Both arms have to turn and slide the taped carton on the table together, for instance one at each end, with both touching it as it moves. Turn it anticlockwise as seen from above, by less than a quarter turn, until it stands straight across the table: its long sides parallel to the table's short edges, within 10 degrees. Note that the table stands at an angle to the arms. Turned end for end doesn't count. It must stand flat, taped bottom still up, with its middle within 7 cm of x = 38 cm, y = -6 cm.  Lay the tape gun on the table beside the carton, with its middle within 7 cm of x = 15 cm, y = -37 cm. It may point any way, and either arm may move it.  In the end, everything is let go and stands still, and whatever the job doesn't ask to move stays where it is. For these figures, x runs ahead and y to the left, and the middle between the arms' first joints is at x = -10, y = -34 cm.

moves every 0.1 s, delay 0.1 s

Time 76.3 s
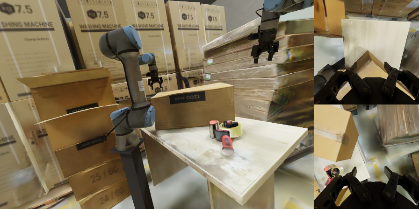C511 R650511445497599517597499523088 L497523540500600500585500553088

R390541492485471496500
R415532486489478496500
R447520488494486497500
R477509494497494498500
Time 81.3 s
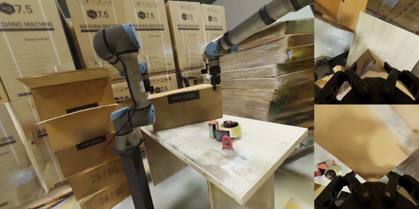C511 R608541482500600500564500577088 L474540530500600500564500577088

R497500515500496500500 L491500496500496500500
R498500515500496500500 L491501495500496500500
R497500516500495500500 L491500495500496500500
R497500516500496500500 L491500495500496500500
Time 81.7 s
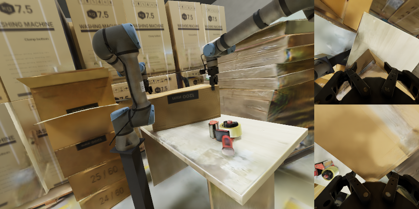C511 R607541487500600500560500580088 L471540529500600500560500580088

R497500516500496500500 L492500495500496500500
R497500516500496500500 L491501494500496500500
R497501516500495500500 L491501495500496500500
R497501515500496500500 L492500495500496500500
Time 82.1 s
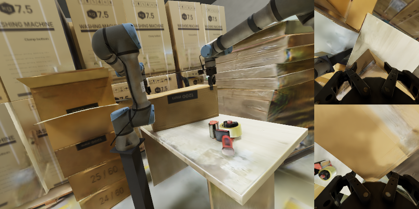C511 R606541493500600500555500583088 L468540528500600500556500583088

R497500515500496500500 L492500495500496500500
R497500515500496500500 L492500494499496500500
R496500516500496500500 L492501494499495500500
R496501515500496500500 L493500494499495500500
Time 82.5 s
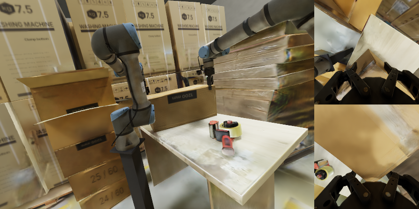C511 R605541499500600500551500586088 L465540526500600500551500586088

R496501516500496500500 L493500494500496500500
R497501516500496500500 L493500494500496500500
R496500516500496500500 L493501494500496500500
R496500515500496500500 L493501495500496500500
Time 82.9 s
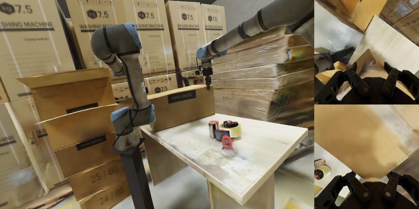C511 R604541505500600500546500589088 L463540525500600500547500589088

R496500515500496500500 L494501494500496500500
R496501515500496500500 L494500494500496500500
R496501516500496500500 L494500493500495500500
R496501515500496500500 L494500494500496500500
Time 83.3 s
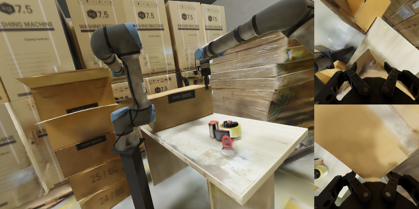C511 R602541510500600500542500591088 L461540523500600500542500591088

R496501515500496500500 L494501494500496500500
R495501515500496500500 L494501494499496500500
R495501516500496500500 L494501493499496500500
R495501515500496500500 L495500493500496500500
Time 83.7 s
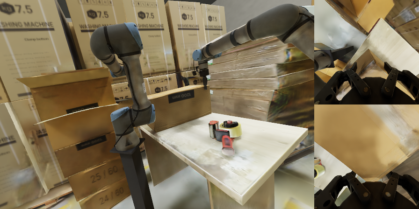C511 R600541516500600500537500593088 L458540521500600500537501593088

R496501515500496500500 L495500494500496500500
R495500515500496500500 L495500494500495499500
R495500516500496500500 L495501494500495499500
R495501515500496500500 L496501493500496500500
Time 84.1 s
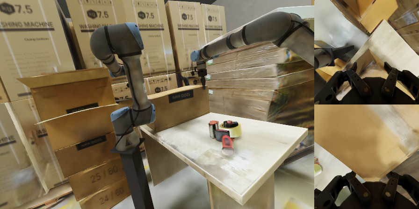C511 R599541521500600500532500595088 L457540519500600500532500595088

R496501513500497500500 L496501494500497500500
R496501511500497500500 L496500495500497500500
R502498505 L493498498
R509496500 L490496501
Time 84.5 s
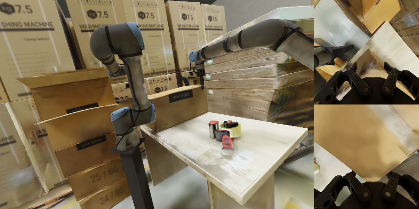C511 R598541526500600500528500596088 L455540518500600500528500596088

R513492496 L489491502
R511488496 L492488502
R510486496 L494486501
R510487497 L494486501
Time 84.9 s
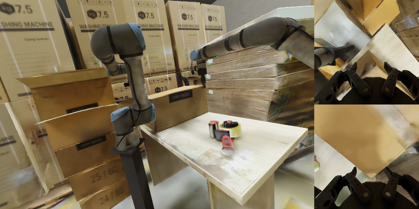C511 R602538524500600500529500596088 L452536519500600500528500596088

R509486497 L495485501
R507485496 L497484501
R507483495 L498484500
R507485492 L498484500
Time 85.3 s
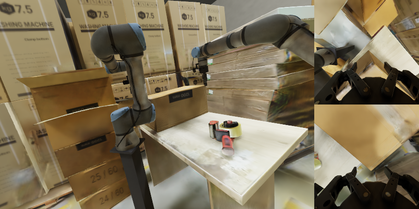C511 R605533523500600500529500596088 L450531519500600500528500596088

R506488490 L498484500
R506489488 L498484500
R505490488 L498484499
R505491487 L498484499
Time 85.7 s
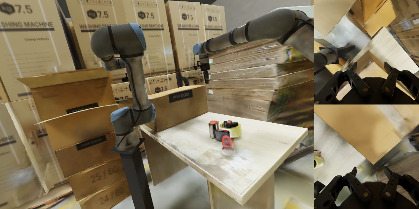C511 R607529519500600500529500596088 L450525519500600500528500596088

R504492487 L499484500
R503492487 L499485500
R501494491 L499489500
R501495492 L499491500
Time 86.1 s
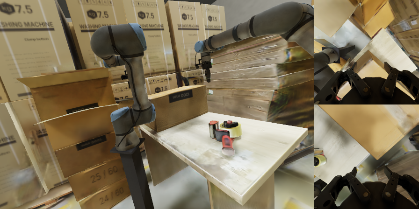C511 R609527515500600500529500596088 L449520519500600500528500596088

R501495492 L499491500
R502494490 L499490500
R502494492 L499491500
R501495493 L499492500
